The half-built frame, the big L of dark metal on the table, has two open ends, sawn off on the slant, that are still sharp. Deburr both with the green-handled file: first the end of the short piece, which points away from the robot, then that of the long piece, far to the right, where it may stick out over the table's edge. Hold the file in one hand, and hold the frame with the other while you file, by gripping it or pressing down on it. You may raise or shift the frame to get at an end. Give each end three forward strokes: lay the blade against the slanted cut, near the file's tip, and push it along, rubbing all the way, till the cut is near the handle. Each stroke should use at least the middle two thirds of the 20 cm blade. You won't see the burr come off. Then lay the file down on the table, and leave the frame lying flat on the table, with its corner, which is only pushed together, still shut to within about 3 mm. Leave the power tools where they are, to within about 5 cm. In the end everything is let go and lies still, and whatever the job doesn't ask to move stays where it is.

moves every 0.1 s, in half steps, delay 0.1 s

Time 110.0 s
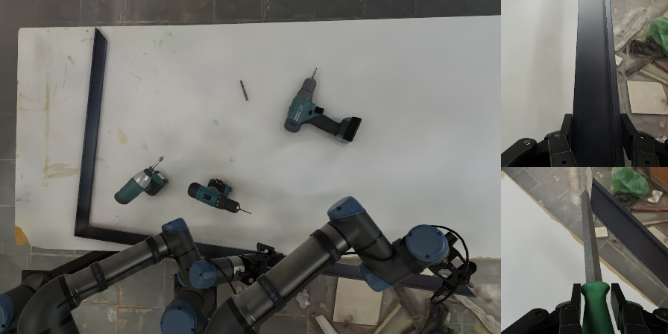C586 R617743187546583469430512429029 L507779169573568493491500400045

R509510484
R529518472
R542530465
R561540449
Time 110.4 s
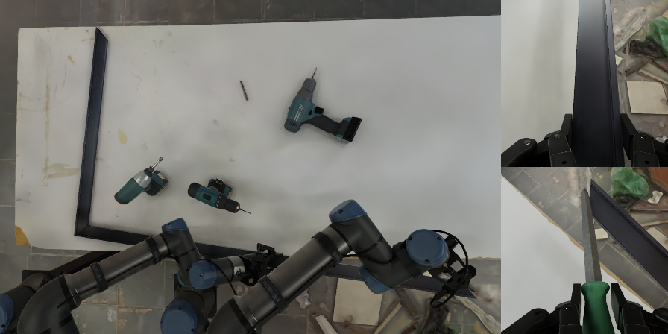C586 R620746183546583469430513430029 L507779169573568493491500400045

R568546444
R575550436
R575552436
R574550439
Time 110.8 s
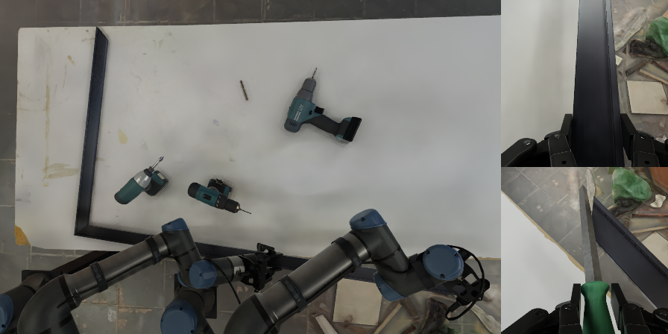C586 R632753173546583469430513430029 L507779169573568493491500400045

R570548441
R558538452
R547532460
R530522476
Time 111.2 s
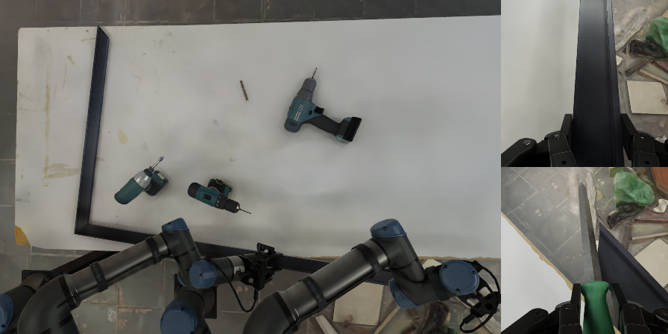C586 R644760163546583469430513430029 L507779169573568493491500400045

R519518484
R511502502
R507492513
R474466542
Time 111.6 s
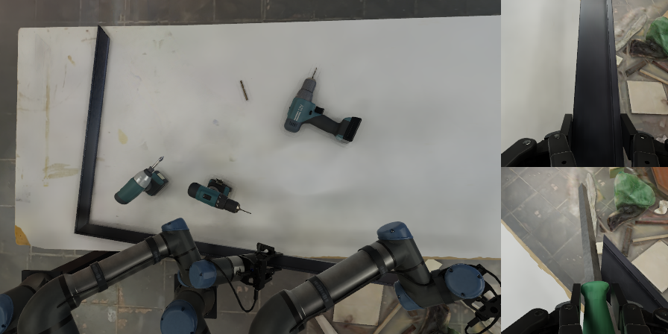C586 R648762161546583469430513430029 L507779169573568494492500400045

R441450564
R409434585
R399430589
R395436588
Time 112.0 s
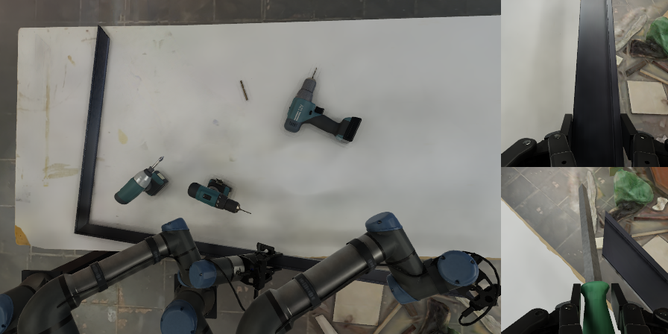C586 R637753173546583469430512430029 L507779169573568494492500400045

R400438581
R424454560
R447466543
R477486519
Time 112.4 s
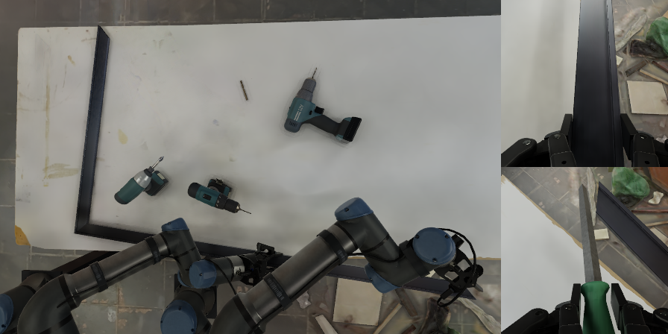C586 R621743186546583469430513430029 L507779169573568494492500400045

R490494510
hold
hold
R495506493509504502490
R491514483515510503490
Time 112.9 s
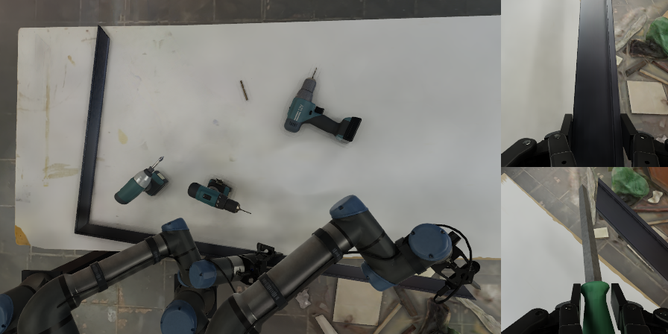C586 R618742188546583469430513430029 L507779169573568493492500400045

R490516480515510501490
R492512481506504501490
R501510484
R509512482
